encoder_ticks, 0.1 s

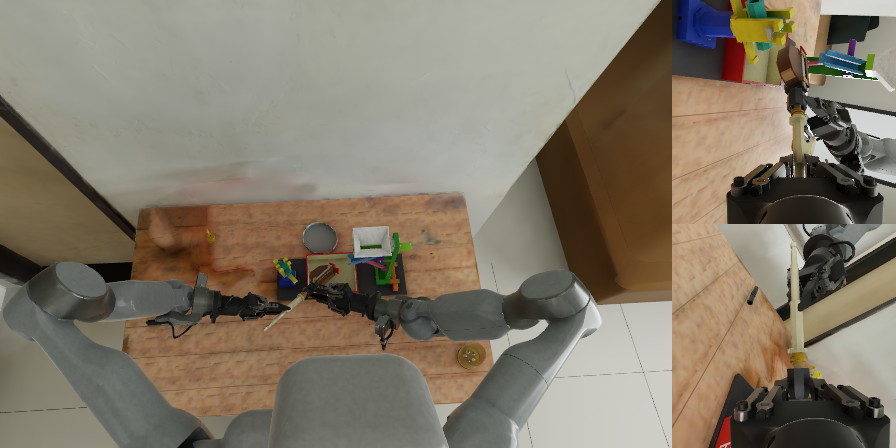R joints 26 43 -114 107 0 12 35, 406 35 137, 34 91 -24, 50 5 87, 25. L joints 129 51 -35 -99 -148 25 57, 349 97 168, -1 -94 -34, 17 -34 93, 14. Camera 48 -18 1272, 44 -2 -90, -4 -100 0
2341,2532,749,3270,2050,2185,2445,25,3512,2633,1647,923,364,2329,2696,14

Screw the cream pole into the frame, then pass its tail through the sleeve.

2341,2532,749,3270,2050,2185,2445,0,3518,2644,1645,928,358,2327,2699,0
